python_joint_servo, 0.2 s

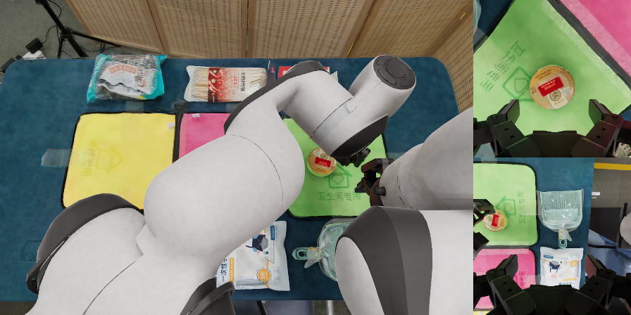R joints 0 -41 1 -153 0 112 45, 327 -248 307, -1 -1 -100, -100 -1 1, 85. L joints -36 49 -13 -74 12 122 129, 531 -273 92, 0 1 -100, 71 71 1, 85. Camera 241 -33 819, 35 -1 -94, 0 -100 1
right.servo_j([-0.001, -0.717, 0.015, -2.679, 0.001, 1.953, 0.784])
right.gripper.move(0.085)
left.servo_j([-0.621, 0.862, -0.225, -1.294, 0.214, 2.128, 2.255])
left.gripper.move(0.085)

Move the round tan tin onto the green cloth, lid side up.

left.servo_j([-0.610, 0.823, -0.235, -1.329, 0.202, 2.120, 2.256])
